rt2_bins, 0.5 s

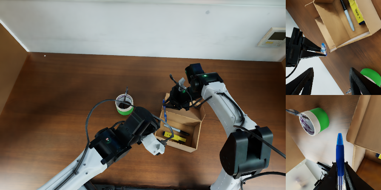R 368 -58 160, -6 63 -77, -29 -75 -59, 11. L 258 -1 227, 49 -50 -71, -42 58 -70, 50. Camera 69 33 848, 45 2 -89, 5 -100 0

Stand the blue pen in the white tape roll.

0 120 136 133 130 128 131 237 138 118 115 129 128 126 122
